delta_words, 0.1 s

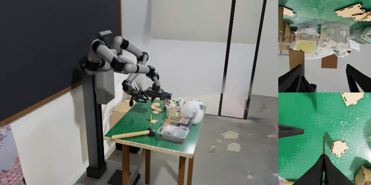R 97 687 1703, -24 97 6, 97 25 -4, 2. L 55 712 1775, 86 45 -25, 25 6 97, 66. Camera 832, 0 34 94, 100 0 0

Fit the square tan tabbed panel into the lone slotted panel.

R right 1 up 1 near 10 tipnear 1 ccw 4 tipright 1 close 2 L right 5 down 3 away 10 tipnear 1 ccw 2 tipleft 4 open 1
